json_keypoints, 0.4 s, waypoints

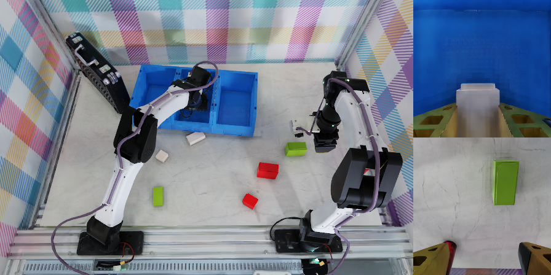R 279 -344 152, -1 1 -100, 100 2 -1, 59. L 524 44 21, 47 -4 -88, -11 -99 -1, 31. Camera -165 -12 950, 50 1 -87, -1 -100 -2
{"right": {"points": [280.2, -345.4, 271.5, 239.7, -345.0, 151.9, 318.8, -343.8, 151.2]}, "left": {"points": [467.0, 49.0, 126.3, 520.9, 18.5, 20.5, 526.6, 69.0, 21.0]}}

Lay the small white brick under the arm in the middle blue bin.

{"right": {"points": [280.4, -345.4, 271.5, 239.7, -345.0, 151.9, 318.8, -343.8, 151.1]}, "left": {"points": [469.4, 48.2, 122.9, 526.0, 31.8, 17.9, 528.4, 51.7, 18.1]}}
